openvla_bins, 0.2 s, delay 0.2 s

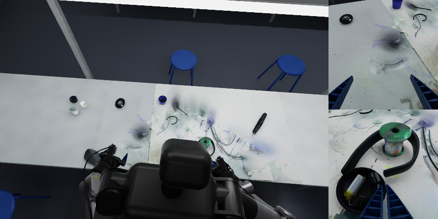R 310 346 1279, -35 -32 88, 90 -37 22, 5. L -281 262 1201, 27 -38 88, 94 31 -16, 101. Camera 1309, 2 -49 -87

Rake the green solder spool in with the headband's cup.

128 125 128 129 128 129 0 128 128 128 128 128 128 255
